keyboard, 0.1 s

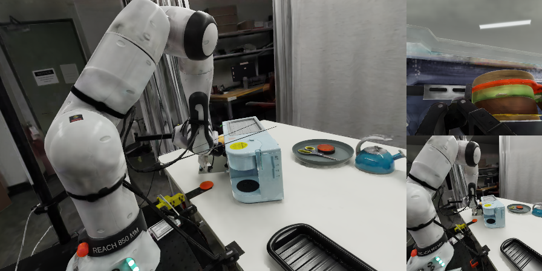R 96 435 887, 78 56 28, -33 -1 95, 73. Camera 492, -6 32 95, 98 18 0

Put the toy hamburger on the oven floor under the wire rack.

> d2 f1 x40
